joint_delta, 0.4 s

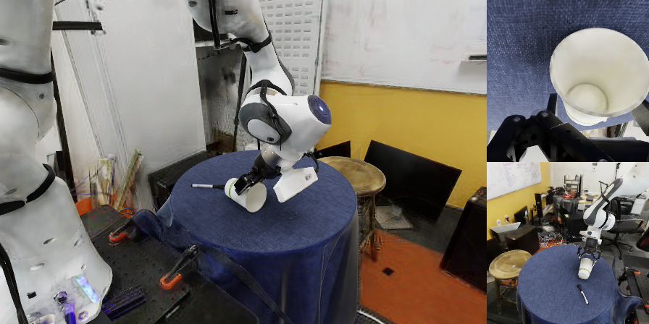R joints -35 23 12 -133 46 134 -145, 462 -69 65, 9 61 -79, -99 16 0, 77. Camera -51 -476 475, 69 57 -45, 62 -78 -3

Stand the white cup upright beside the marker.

R500521500504507514485501
